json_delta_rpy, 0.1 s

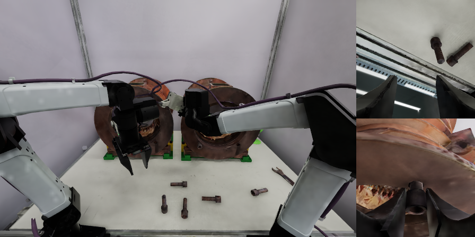R 378 -81 308, 100 3 -2, 3 -37 93, 21. L 131 125 176, 15 4 -99, 64 -77 6, 44. Camera -238 -42 500, 93 8 -37, 9 -100 0

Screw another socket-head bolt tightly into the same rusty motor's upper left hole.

{"right": {"position": {"x": -0.6, "y": -1.8, "z": -1.1}, "rotation": {"roll": 11.1, "pitch": 0.8, "yaw": 0.0}, "grip": 0.00}, "left": {"grip": 0.50}}
